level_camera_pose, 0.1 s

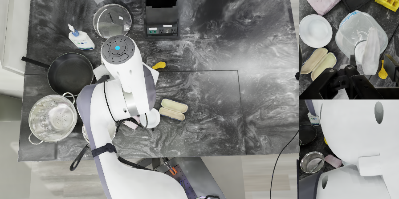R -62 654 148, 0 100 0, -39 0 92, 42. Camera 957, 0 99 13, 100 0 0
R485664287500600500461500592042

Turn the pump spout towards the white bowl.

R485663287500600500461500592038
